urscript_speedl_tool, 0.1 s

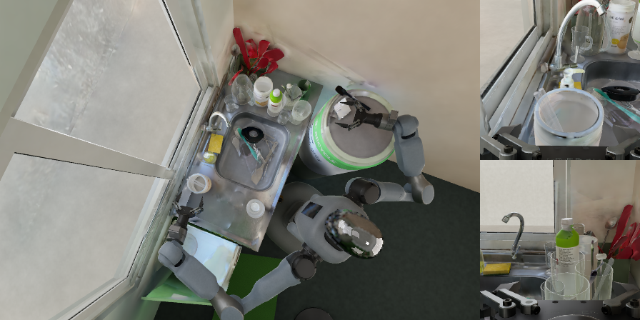R 451 1187 383, -93 24 28, 29 1 96, 103. L -248 1234 -4, 18 53 83, 98 0 -22, 103. Camera 1454, -1 99 13, 100 1 0

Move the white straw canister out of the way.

speedl(in_tool([0.000, 0.000, 0.000, 0.00, 0.00, 0.00]), a=5) # right
rq_move(0) # right
speedl(in_tool([-0.012, 0.005, 0.133, -0.04, 0.01, 0.06]), a=5) # left
rq_move(0) # left
